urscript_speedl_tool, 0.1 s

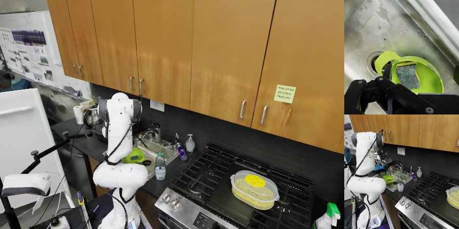R -362 913 1278, 17 98 7, -97 18 -14, 88. Camera 1145, 0 42 91, 100 0 0

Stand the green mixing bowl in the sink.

speedl(in_tool([0.000, 0.000, 0.000, 0.00, 0.00, 0.00]), a=5)
rq_move(1)
